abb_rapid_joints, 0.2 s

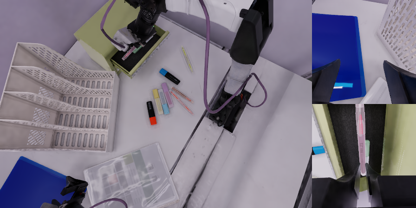R joints 1 106 97 -62 -18 -82, 419 -280 172, 30 31 -90, 95 -12 27, 10. L joints 4 86 12 63 2 -7, 359 320 96, 98 2 -19, 5 -99 12, 87. Camera 150 21 736, 14 -21 -97, -85 -53 -1
T_ROB_R: MoveAbsJ [0.6,105.9,96.8,-62.3,-17.8,-82.0], vmax, fine, tool0;
T_ROB_R: g_MoveTo 10.2;
T_ROB_L: MoveAbsJ [3.7,85.7,11.8,63.1,2.3,-6.7], vmax, fine, tool0;
T_ROB_L: g_MoveTo 86.8;

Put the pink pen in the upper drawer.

T_ROB_R: MoveAbsJ [0.0,107.5,92.3,-56.2,-20.0,-83.7], vmax, fine, tool0;
T_ROB_R: g_MoveTo 0.0;
